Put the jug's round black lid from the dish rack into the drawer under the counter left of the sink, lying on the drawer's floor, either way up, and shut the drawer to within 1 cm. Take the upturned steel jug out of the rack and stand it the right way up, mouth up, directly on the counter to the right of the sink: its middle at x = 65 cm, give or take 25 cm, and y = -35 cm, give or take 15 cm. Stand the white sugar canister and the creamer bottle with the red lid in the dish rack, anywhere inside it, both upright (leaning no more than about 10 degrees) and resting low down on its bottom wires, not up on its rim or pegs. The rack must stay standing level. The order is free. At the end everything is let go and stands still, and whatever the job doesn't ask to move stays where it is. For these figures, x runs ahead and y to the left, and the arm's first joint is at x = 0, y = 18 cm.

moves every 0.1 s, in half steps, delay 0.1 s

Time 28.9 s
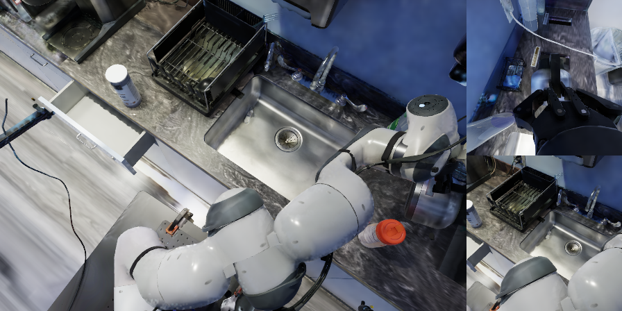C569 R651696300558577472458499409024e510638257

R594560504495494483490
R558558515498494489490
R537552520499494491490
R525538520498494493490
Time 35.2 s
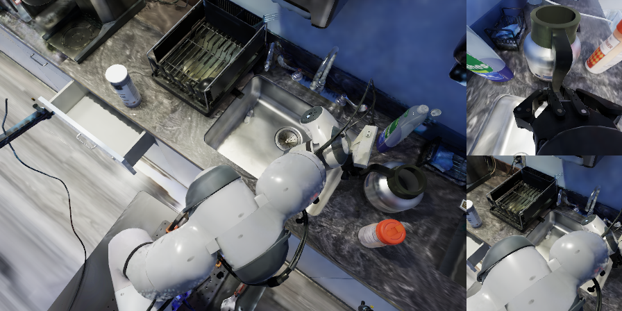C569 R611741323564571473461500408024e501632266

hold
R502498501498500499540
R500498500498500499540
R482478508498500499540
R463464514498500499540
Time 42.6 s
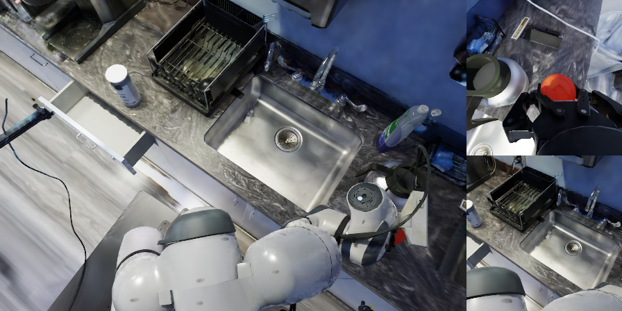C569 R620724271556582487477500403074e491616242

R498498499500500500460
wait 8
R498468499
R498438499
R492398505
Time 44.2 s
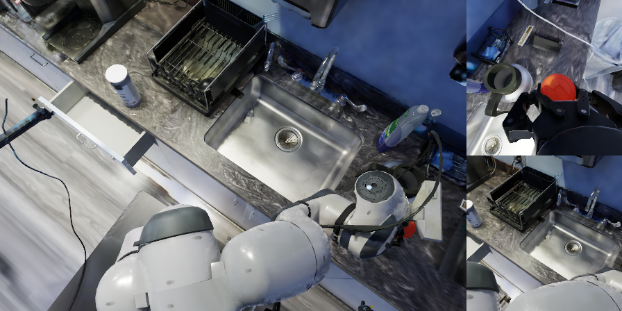C569 R617707276556582489480501402074e481611243

R346440597497464501490
R338448601498462499490
R340446602501462498490
R343444601501462496490
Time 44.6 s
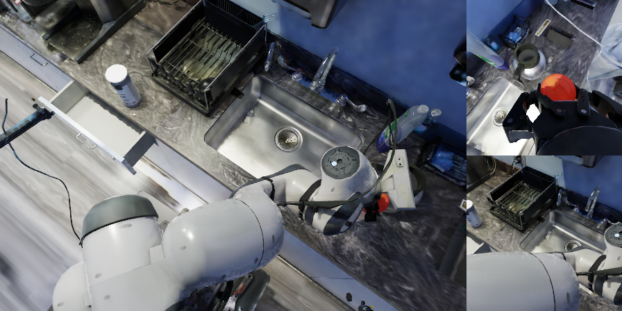C569 R596699292555583497497499400074e463605245

R346440602502460494490
R350438603503460492490
R352438604505460493490
R355438603505460493490
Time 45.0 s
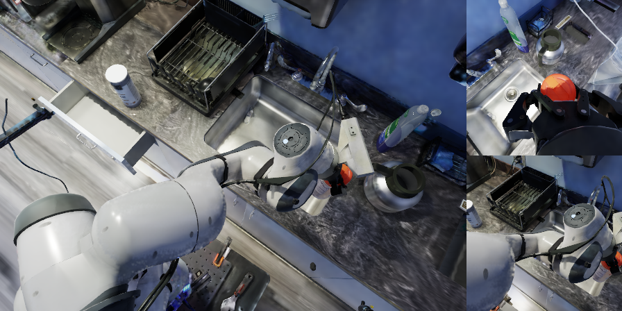C569 R572693310554584508516499401074e444603245

R356440603504462495490
R358442604503462497490e435508438
R361444607503462497490e454508439
R364446612503462499490
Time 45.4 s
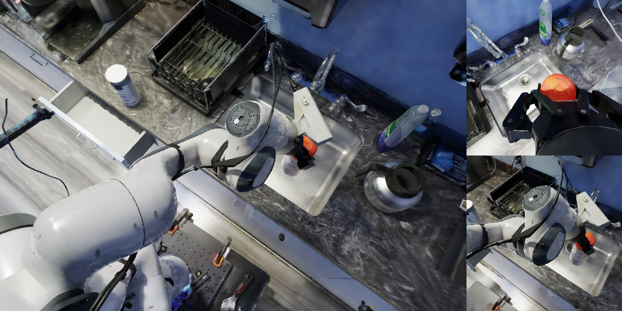C569 R548687328553583519535499407074e431603239

R368450618503464499490
R370454623504464499490
R372456630504464499490e516498485
R374454637504462501490e530494498
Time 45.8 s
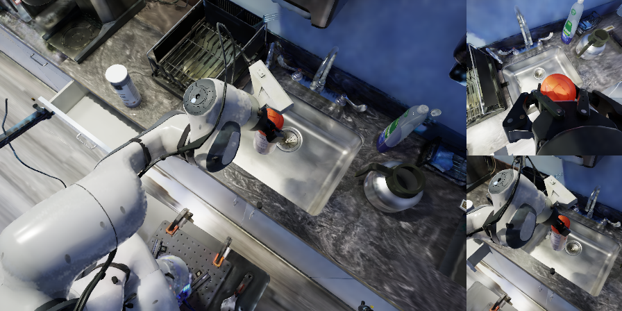C569 R525683345549582529552499415074e427604233

R376454644504464501490
R380456650504464501490
R380462656501466503490
R380464661503466503490
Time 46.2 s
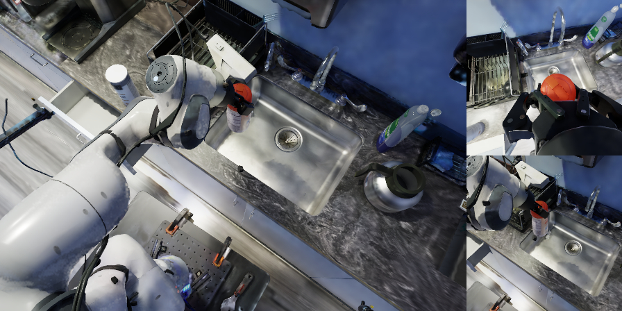C569 R504678363543582538568498427074e429604232

R379466665502466505490
R380468667502468505490e576492589
R381470670502470505490
R383476677502472505490
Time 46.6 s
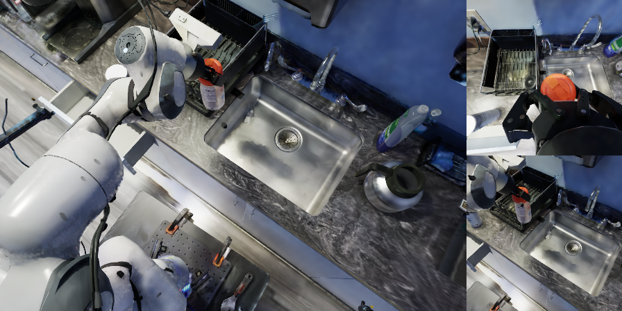C569 R482675382536582545580498440074e434603240

R385482682502474505490
R388490687502478505490
R389496690502482505490
R390502694504484508490
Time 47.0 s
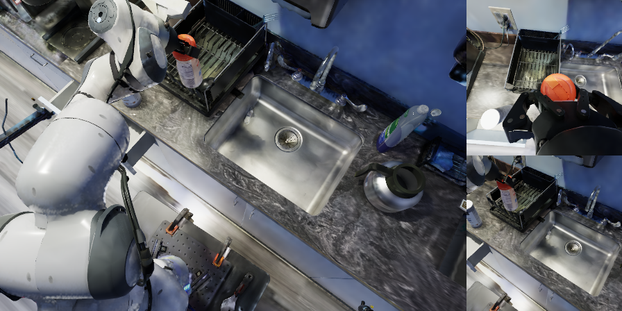C569 R463674403530582549588496452074e443604254

R391506697504486508490
R408536677504488508490
R426564658504492508490
R459596615504496508490
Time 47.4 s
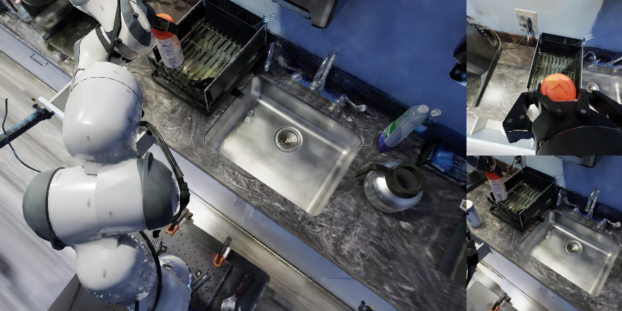C569 R445677424526582551592497460074e451610273

R486614580502500507490
R501616556502502505490
R505608544507500505490
R502586537509500505490
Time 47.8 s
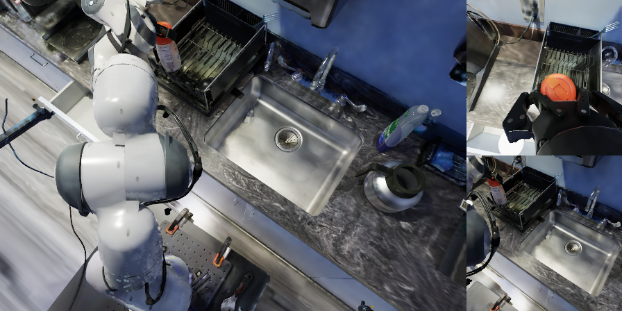C569 R442695432524584549592497460074e454618286

R498570529509500505490
R497550525508500503490
R496534522508498503490
R497516520508498503490
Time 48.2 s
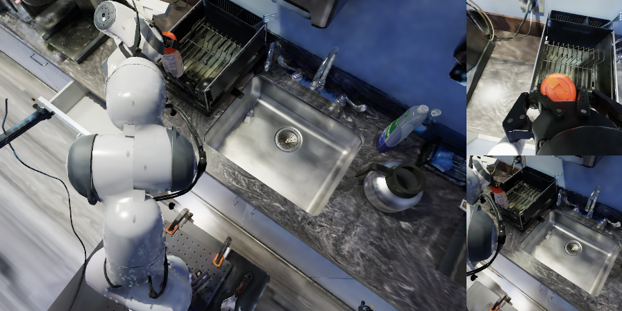C569 R442707433524584550592497460074e455622291

R497506520508498503490
R498508518506500502490
R498506518505500504490
R498506518505500504490
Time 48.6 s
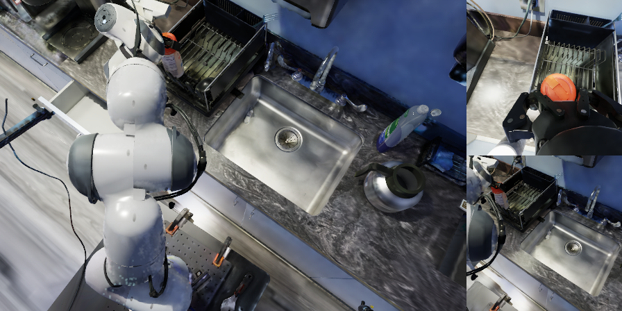C569 R442707434524583550592497460074e455622291

R498506516505500504490
R498506516
R497506514
R498508512
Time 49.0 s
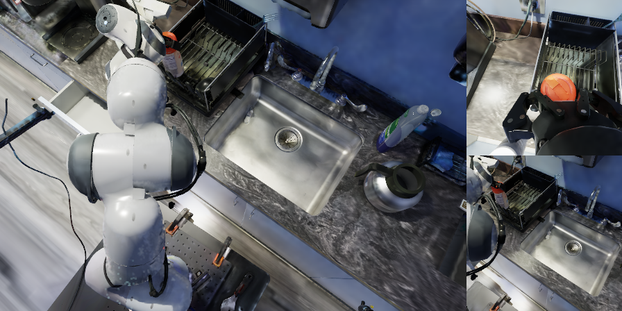C569 R442707435523582552592499460074e455623291

R497508508
R498508506
R499506502
R500506500
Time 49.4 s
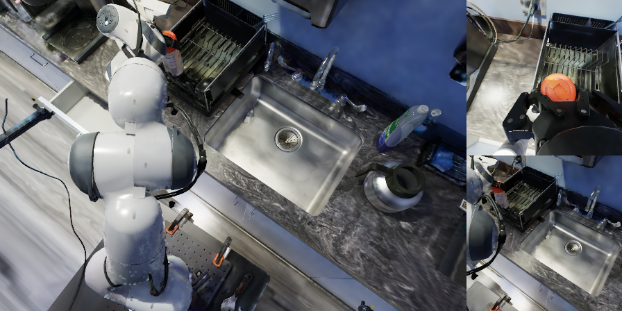C569 R442707436523582553592500460074e455623292

R500506500
R501506498
R499506497498500499514
R499506497498500499514
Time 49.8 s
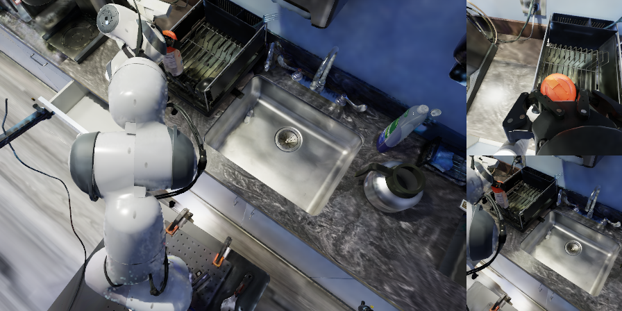C569 R442707436523582553592500460074e455623292

R499504496498500499514
R501500496500500500508
R495468483
R491440471
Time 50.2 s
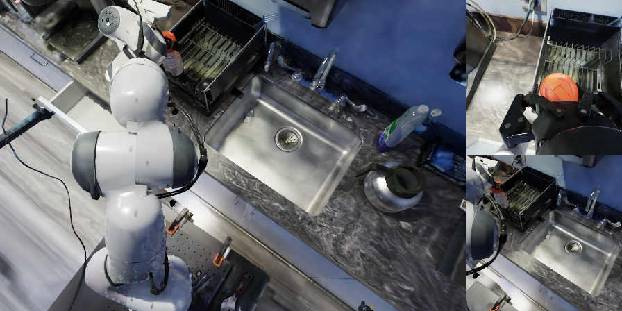C569 R441710436522583552592500460087e455624293

R483418452
R479404433
R494408411496512505500
R510416395491524512500
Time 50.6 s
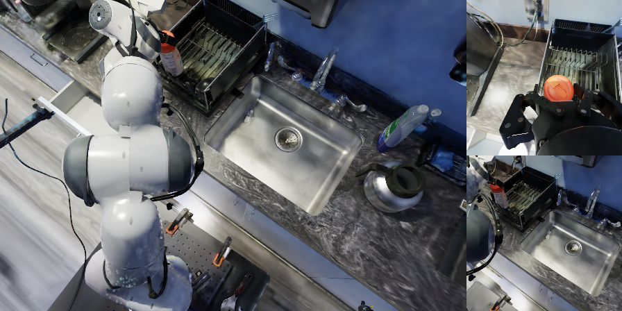C569 R438700435521581554592503460087e454620289

R536446394490540522500
R554474396490552528500
R565496402490562535500
R567508407491566537500
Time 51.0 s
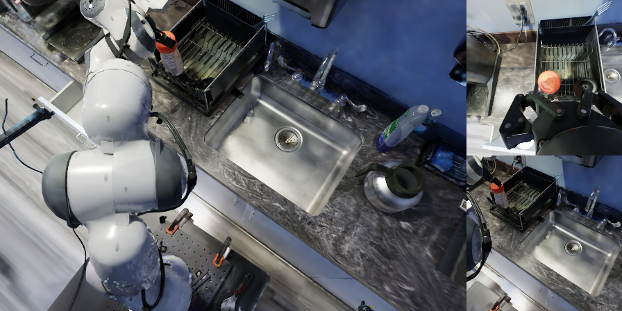C569 R442691425521585548581513443087e452614280

R565508413492568540500
R563506414492568540500
R563502414492568540500
R562500412492568540500
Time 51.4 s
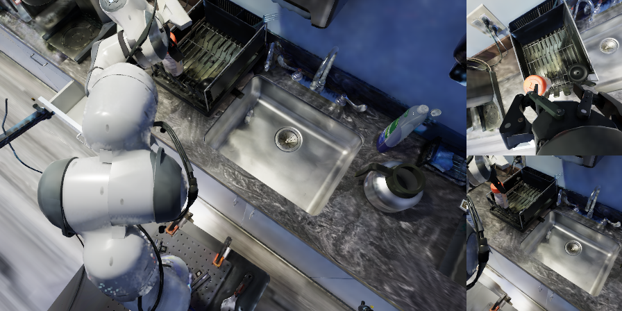C569 R452693417517590540553526419087e453611275

R560502417491568537500
R558506421489568536500
R551514435484570533500
R546520449480570531500
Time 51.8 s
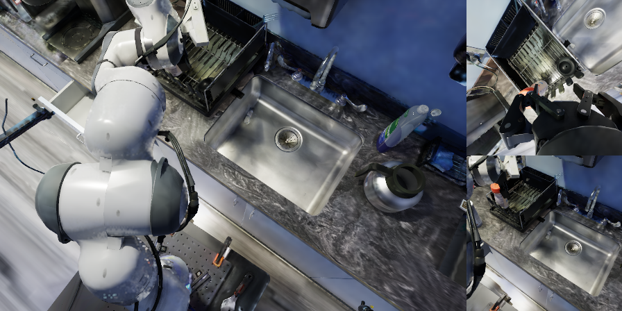C569 R462694410510594532516530406087e455610272

R539528469475570529500
R533532491473570528500
R531538509471568528500
R527542520469566527500
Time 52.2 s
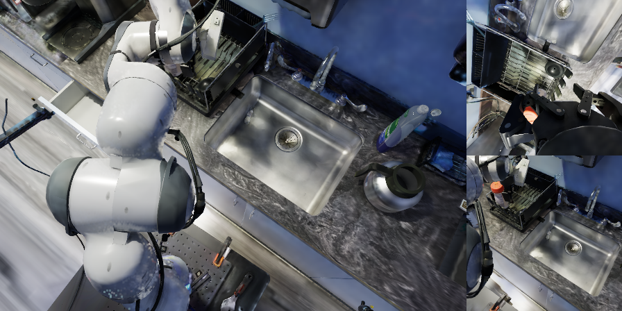C569 R470698405507598518478519404087e457612275

R519536524474558525500
R513528524477548523500
R503514516483530517500
R497500509490516511500
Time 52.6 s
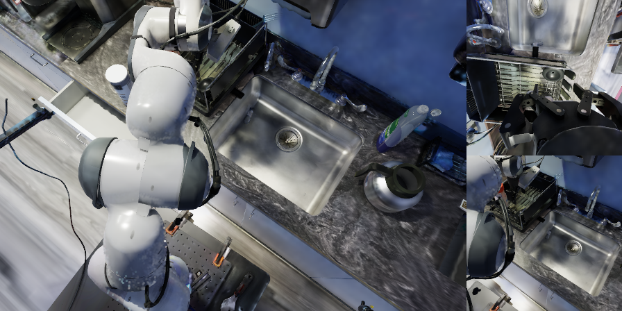C569 R475705407501600505450505414087e463619285

R490490503495508507500
R486486497496504505500
R486484491496502505500
R489486490496500505500
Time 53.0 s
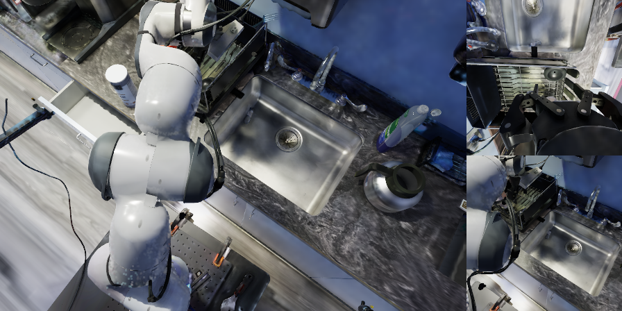C569 R475706409499600503445502416087e464623289

R493488491
R498494493
R500496494
R499498496
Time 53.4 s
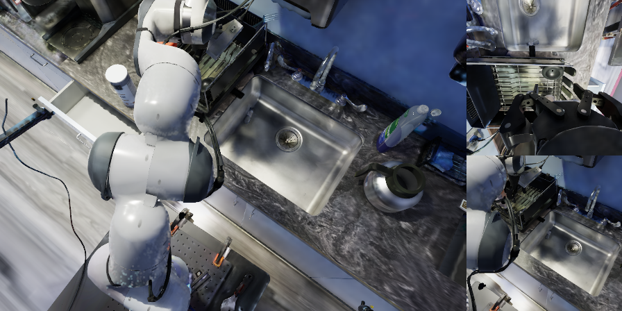C569 R474705409497600502444500417087e464623289

R499498496
hold
hold
hold
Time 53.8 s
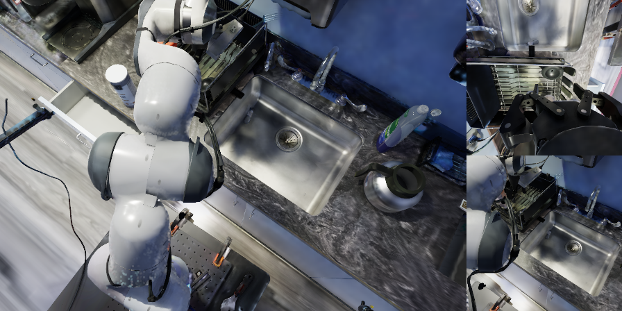C569 R474705409497600502445499417087e464623289

hold
hold
hold
hold
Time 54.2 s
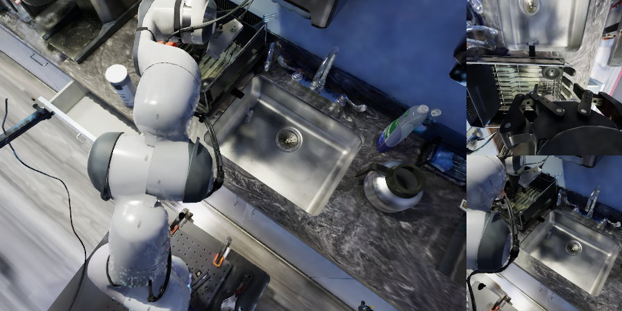C569 R474704409497600502445500416087e464622289

hold
hold
hold
hold
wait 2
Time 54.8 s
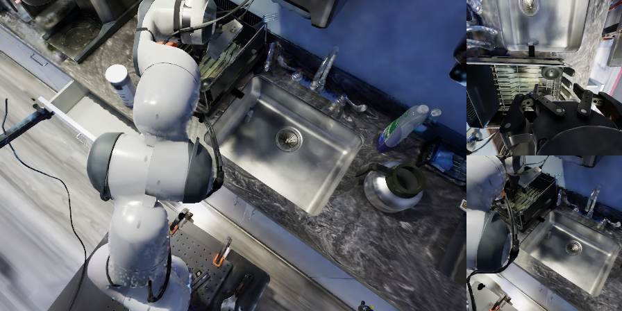C569 R474704408497600501445499416087e464622289

hold
hold
R504524512498500495460
R508546524495500492460
R511568534494500487460
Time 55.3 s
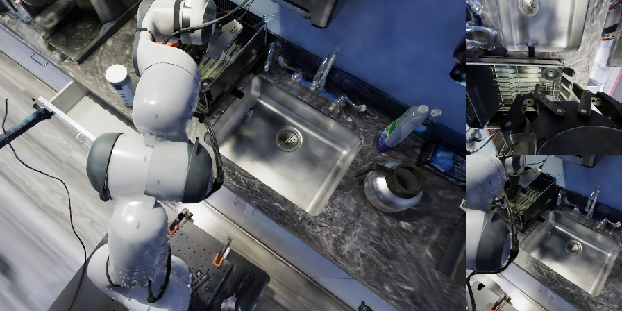C569 R474705408497600501445499416079e463623289

R514584543493500485466
R515588548494502487476
R514586550498504489486
R513582545499504491495
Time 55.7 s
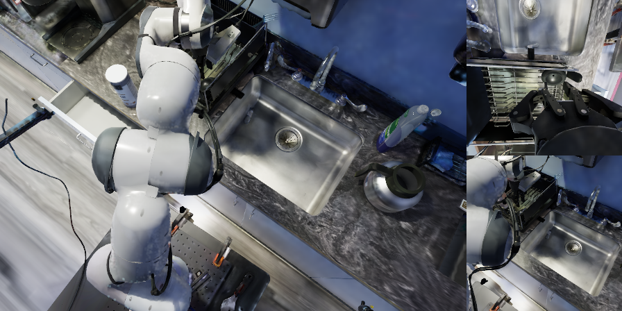C569 R474716409502600496447498415042e463627294

R512578538503504492500
R509574535502504494500
R508570531504504495500
R508558526504504495500
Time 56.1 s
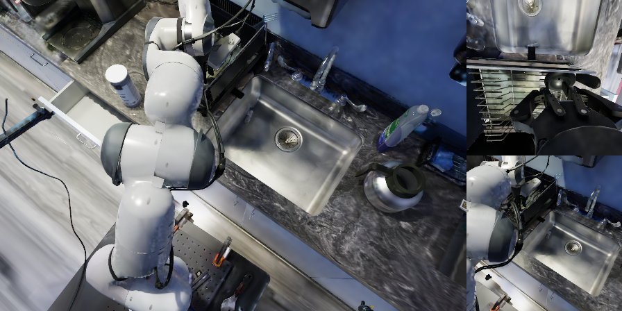C569 R475727411504600495447497415040e464631298

R506548524504504495500
R505532521502504494500
R504522518502504494500
R502514518502504494500
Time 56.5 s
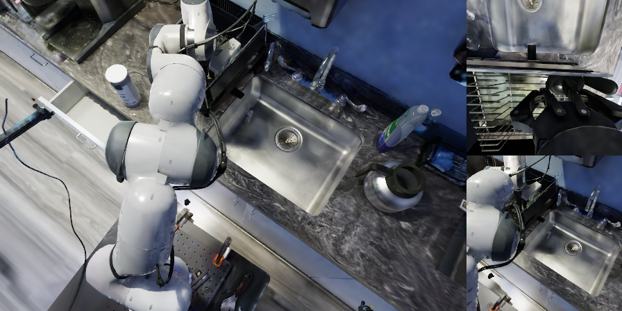C569 R476732412503600495447497416040e465634300

R504512518504504495500
R504512518504504495500
R504512518504504495500
R503512516
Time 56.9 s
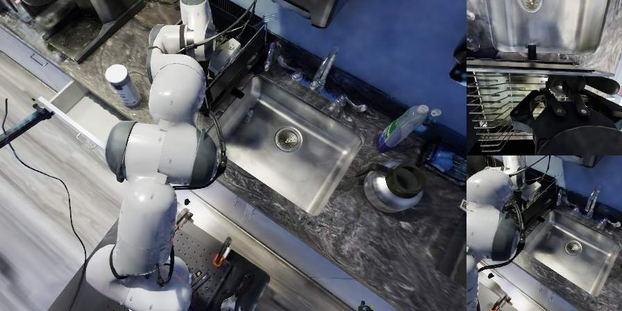C569 R476732412504600495446498416040e465634300

R502508513
R500504511
R502500507
R501498504
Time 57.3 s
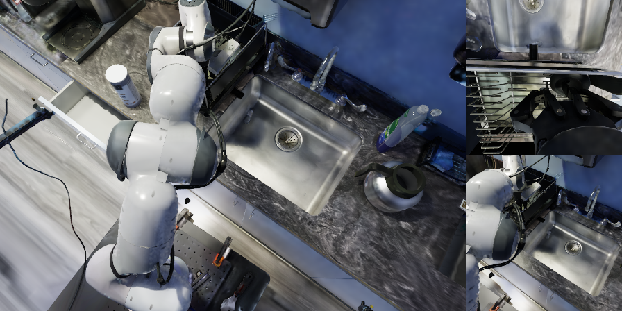C569 R476734414506600496445500417040e465635301

hold
hold
hold
hold
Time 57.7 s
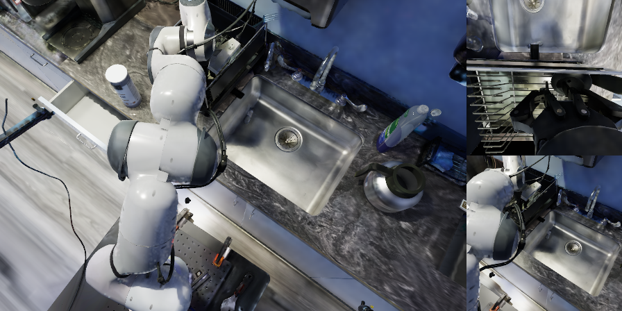C569 R476734414506600497445500417040e465635301

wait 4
R501500496498500499460
R501500496498500499460
R501500496498500499463
R501500496498500499473
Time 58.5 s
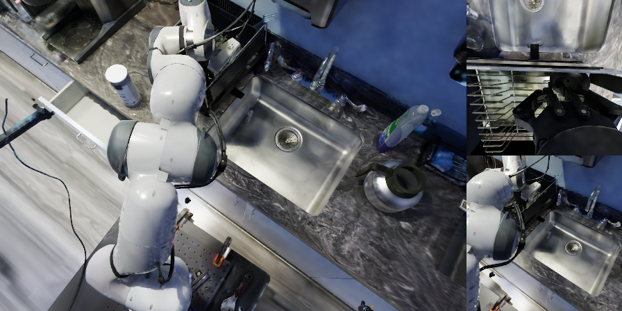C569 R476734414506600497445500417022e465635301

R499502496497500501483
R499502497497500501493
hold
hold
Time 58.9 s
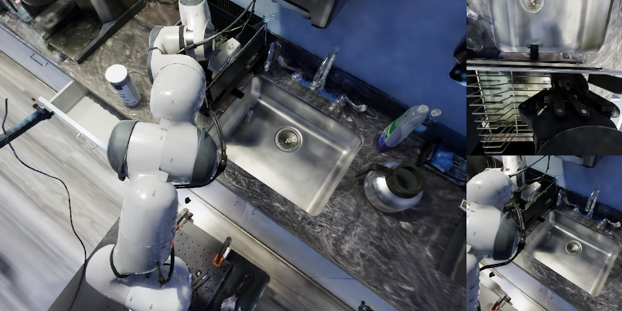C569 R476734414506600496445500417000e465635301

hold
hold
hold
hold
